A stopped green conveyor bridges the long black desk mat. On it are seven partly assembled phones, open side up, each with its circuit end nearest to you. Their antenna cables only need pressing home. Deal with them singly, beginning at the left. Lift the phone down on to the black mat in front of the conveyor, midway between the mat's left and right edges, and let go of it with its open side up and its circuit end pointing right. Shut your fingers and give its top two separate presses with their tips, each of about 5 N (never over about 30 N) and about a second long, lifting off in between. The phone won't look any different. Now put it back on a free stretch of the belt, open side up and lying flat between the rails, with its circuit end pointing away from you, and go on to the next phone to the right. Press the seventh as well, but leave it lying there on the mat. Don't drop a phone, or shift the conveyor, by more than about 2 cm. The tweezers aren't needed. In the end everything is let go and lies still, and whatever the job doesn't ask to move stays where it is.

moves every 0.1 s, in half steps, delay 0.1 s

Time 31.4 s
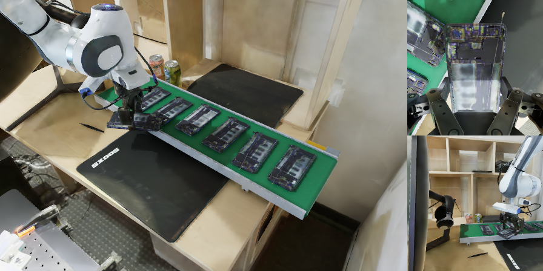C541 R448640425500600504493504400076e408500342

R465524687491416497490
R463524688491416497490
R463522691491416497490
R465524687491418497490
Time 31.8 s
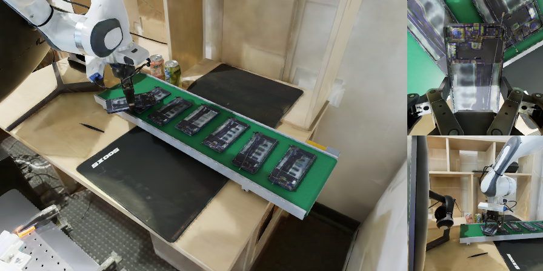C541 R440640451500600503535503406076e409510354

R468524684491422497490
R476534661493432496490
R483542640494442497490
R494550603494458497490
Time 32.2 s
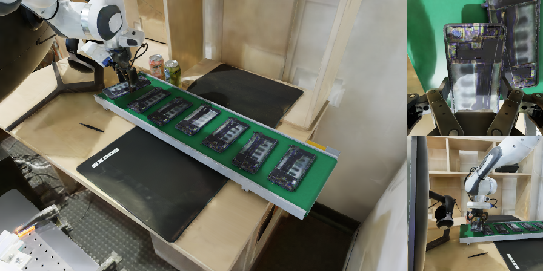C541 R432641475499600502567502426076e410524366

R503552574494470497490
R512546545494482497490
R513538527494490494490
R511528514494494494490
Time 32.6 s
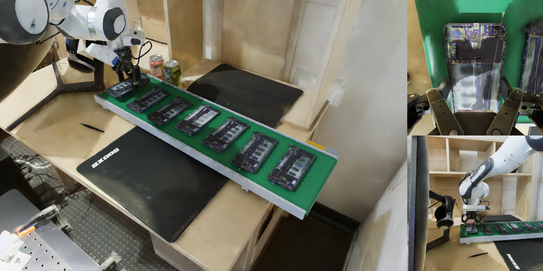C541 R430646485498600502577503436076e410536373

R510520507494496494490
R509516506494496497490
R509514503494496497490
R510516501494496497490
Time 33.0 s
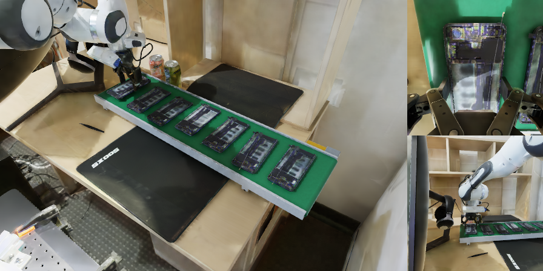C541 R430648487499600502577502437076e411539374

R508518500494496497490
R508516500494498497490
R508514500494498497490
R508512500494498497490
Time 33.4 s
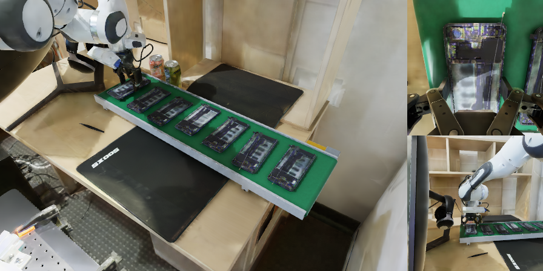C541 R430649487499600502578502437076e411540375

R508512500494498497490
R508512500494498497490
R509510503496498496490
R507508504
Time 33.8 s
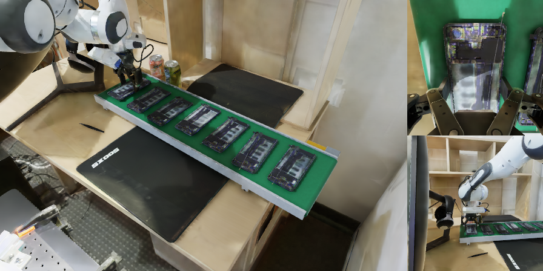C541 R431650486499600500578501437076e411541375

R503504503
hold
hold
hold
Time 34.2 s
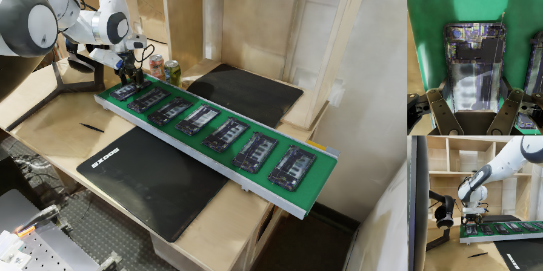C541 R431651487500600500578500438076e411543376

hold
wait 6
R500496497500500500514
R500494497500500500513
R500472497500500500513
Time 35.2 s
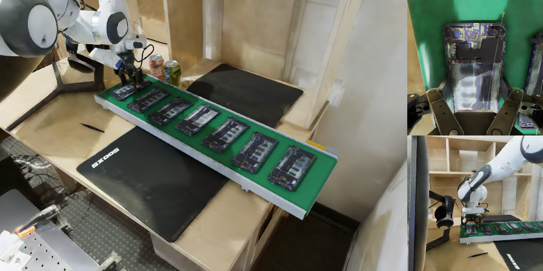C541 R431651487500600500578500438078e411543376

R500450497500500500507
R508444489
R515448479
R541466453
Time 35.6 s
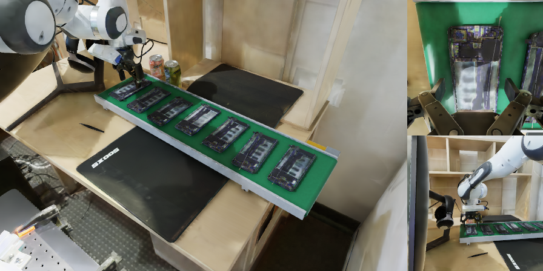C541 R432646488501600500578500438088e411541375

R562484429
R585496405
R600498393
R587504400
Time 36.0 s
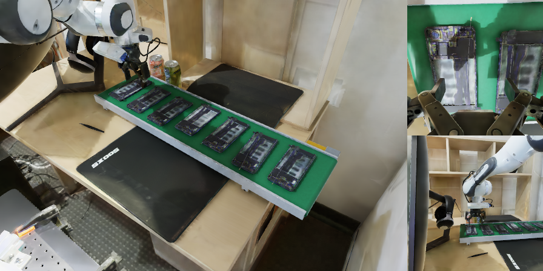C541 R441643480501600498577498436088e414535372

R569506413
R535514439504496501500
R511520463504494501500
R497522480504494501500
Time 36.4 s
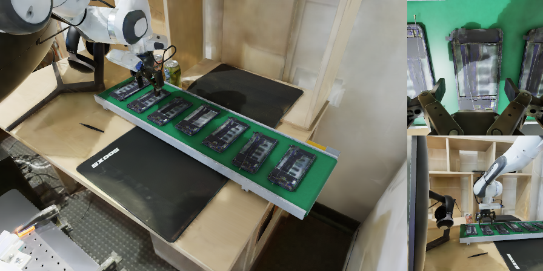C541 R452645469501600497577498436088e418529367

R493522490506494503500
R496516496507496501500
R497514500507496501500
R497512500507496501500
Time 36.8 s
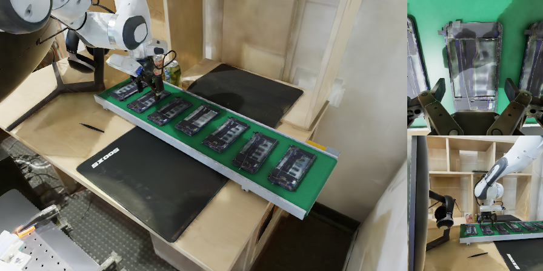C541 R452648467501600497577498436088e418528367

R499510501504496501500
R499510501504496501500
R500512503504496501500
R500514503504496501500
R500516503504496501500
R500514503504496501500
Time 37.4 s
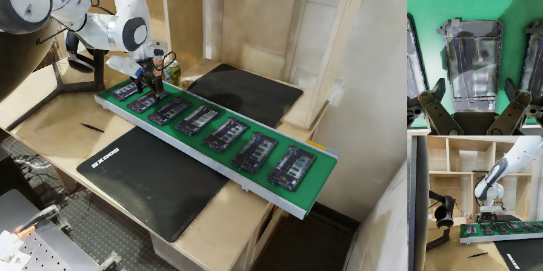C541 R452649467501600497577498436088e418528367

R500514506507496501500
R500512506507496501500
R500510506507496501500
R500508503
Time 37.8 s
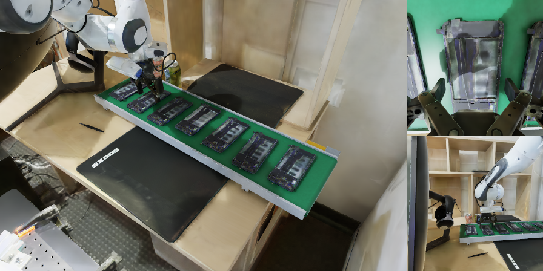C541 R452650467501600498577498437088e418529367

R500506503
hold
hold
hold
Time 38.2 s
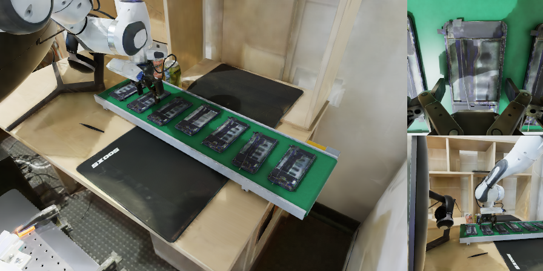C541 R452651467501600500578499438088e419529367

hold
hold
hold
hold
R497498500500500500460
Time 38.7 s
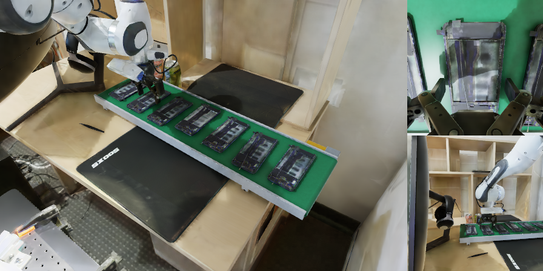C541 R452651467500600500578500437088e419529367

R497498500500500500460
R497498500500500500460
R499498499500500500460
R499498499500500500460
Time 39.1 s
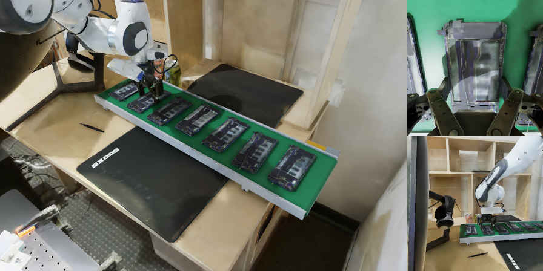C541 R452651467500600500578500437076e419529367

R499498499500500500460
R499486499
R499476499
R500458489500494500490
R501444479499488501490
R507448445497470500490
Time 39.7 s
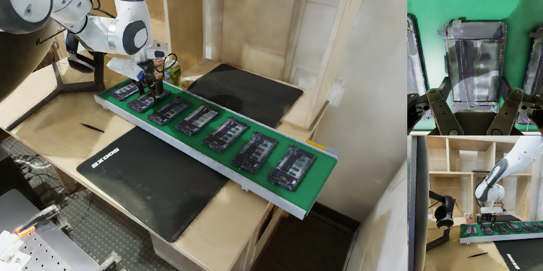C541 R452649468500600501579500439076e419527366

R511458412497456500490
R517470365496434499490
R523478334499416499490
R522482309499404499490
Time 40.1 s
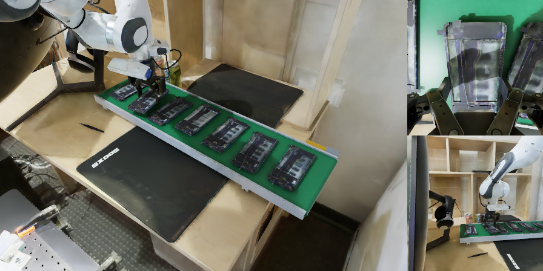C541 R454645458499600501591501459076e420520360

R522480295499396499490
R521478291499392496490
R519476289500390494490
R517480295501390496490
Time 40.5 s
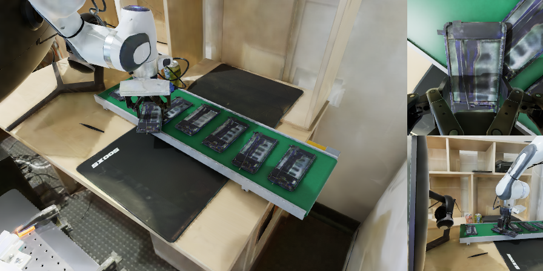C541 R459646432498600500599502510076e424508346

R517486298501390496490
R515506319503400494490
R516524341503410494490
R509540383503432494490
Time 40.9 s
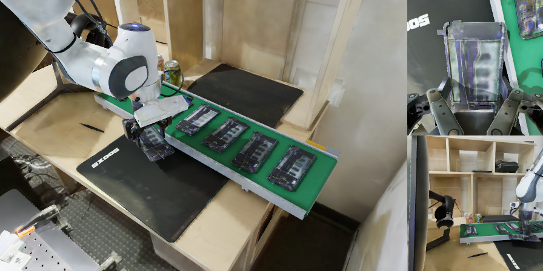C541 R462648403497600500580502559076e424500333

R504550417501448496490
R501546456501468496490
R503546483501480496490
R508538500501490496490
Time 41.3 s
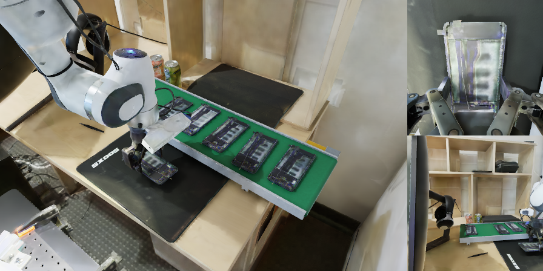C541 R462655389498600500563501577076e426499329

R511534506500494497490
R511524508
R511516511
R514510514
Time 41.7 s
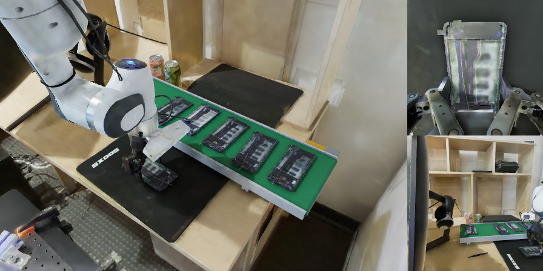C541 R461660388498600500561501579076e429502331

R514508514
R516508513
R516510513
R516508513
